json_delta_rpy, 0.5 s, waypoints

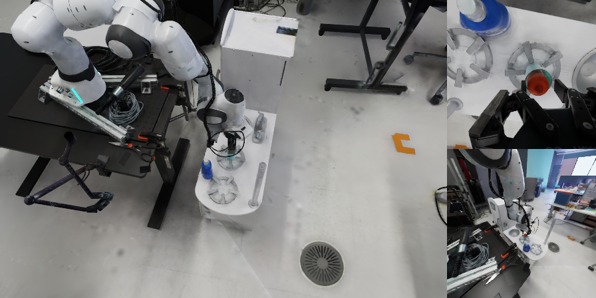R 603 27 102, -1 0 -100, -25 97 0, 50. Camera 760 -675 1266, -14 50 -85, 96 27 0

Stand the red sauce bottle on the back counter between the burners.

{"arm": {"position": {"x": -0.5, "y": 0.0, "z": 0.2}, "grip": 0.13}}
